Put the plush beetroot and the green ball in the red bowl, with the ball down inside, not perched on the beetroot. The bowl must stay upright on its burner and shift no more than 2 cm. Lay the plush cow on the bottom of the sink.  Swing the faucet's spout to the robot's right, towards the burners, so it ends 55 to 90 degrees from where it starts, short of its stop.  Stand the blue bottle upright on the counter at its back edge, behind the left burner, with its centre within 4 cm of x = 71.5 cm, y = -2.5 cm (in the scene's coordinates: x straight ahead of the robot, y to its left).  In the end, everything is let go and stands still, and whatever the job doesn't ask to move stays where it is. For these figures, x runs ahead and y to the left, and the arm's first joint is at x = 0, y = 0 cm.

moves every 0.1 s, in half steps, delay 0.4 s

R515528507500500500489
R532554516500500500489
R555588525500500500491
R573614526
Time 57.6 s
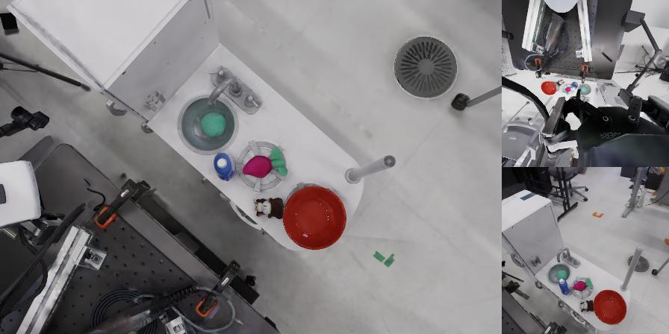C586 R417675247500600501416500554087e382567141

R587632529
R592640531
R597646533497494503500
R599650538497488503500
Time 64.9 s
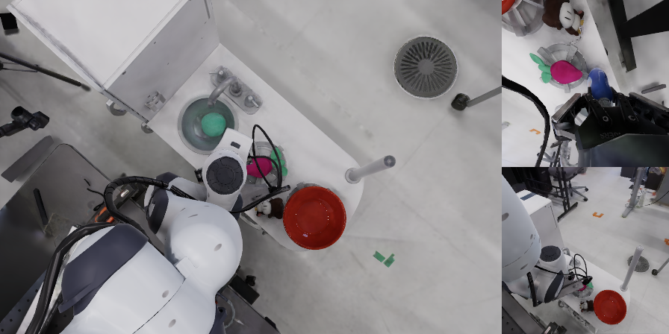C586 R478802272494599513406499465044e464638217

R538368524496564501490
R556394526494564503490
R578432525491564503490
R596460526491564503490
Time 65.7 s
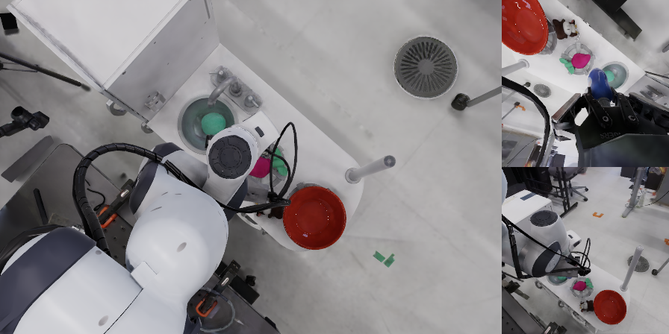C586 R494773283503599516403499525043e459619218

R613578532
R594588531500498506490
R573594529501498507490
R559596526501498507490
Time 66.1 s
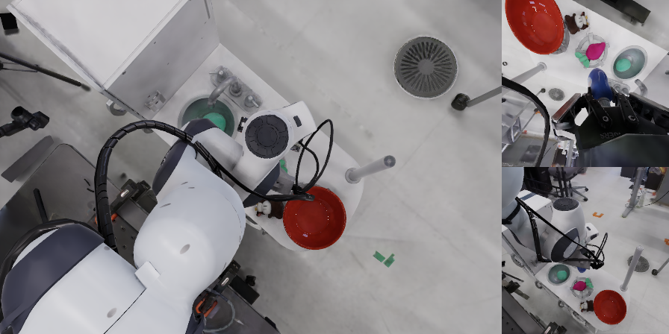C586 R511773288506599514406501533043e461625218

R545594520501498507490
R535592516503498506490
R524584513503498506490
R517576509501498504490
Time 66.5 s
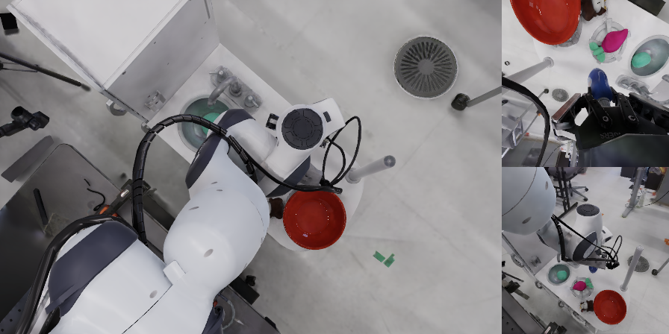C586 R524783290506599513406501534043e464641218

R511564506500498506490
R508552503500496506490
R506542503500496506490
R503536503
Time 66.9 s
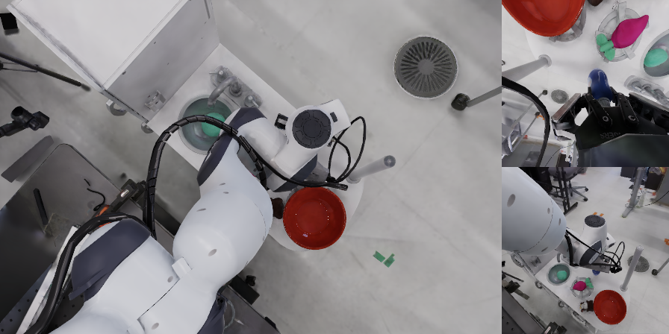C586 R527796292506599513406501534043e463657217

R501530501
R500526500
R499520499
R497514497
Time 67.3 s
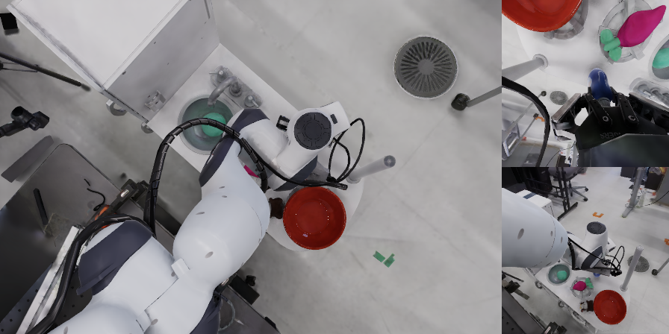C586 R528801292505599514406501534043e461666216

R496510496500498506490
R496508496500498506490
R494506494499498507490
R496506493499498507490
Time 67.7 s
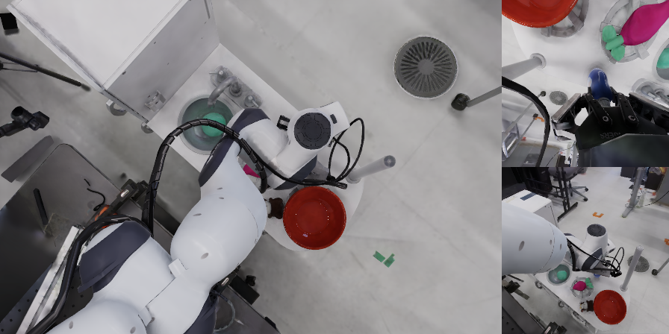C586 R529803293506599514406501534043e460670216

R497506494
R500504494
R501504496
R501502496
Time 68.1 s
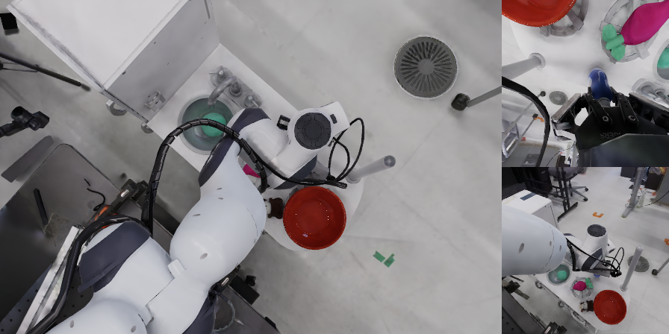C586 R528803293504599513406499533043e459671215

hold
hold
hold
hold
